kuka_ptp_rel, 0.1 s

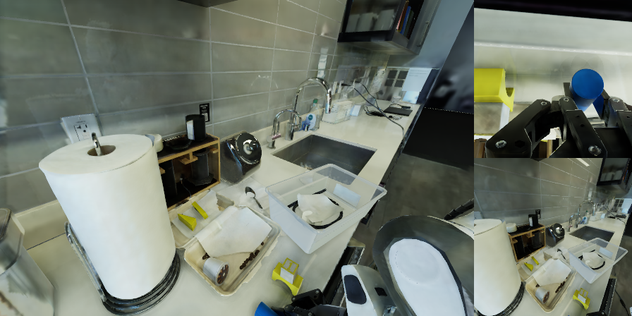R joints 12 2 39 -152 -114 152 142, 331 348 24, 67 19 -72, -26 96 0, 28. Camera 235 512 453, 72 -52 -46, -58 -82 3

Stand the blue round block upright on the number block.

PTP_REL {A1 -0.54, A2 -2.42, A3 -1.30, A4 -0.38, A5 6.77, A6 4.06, A7 -7.73}
GRIP(0.1)
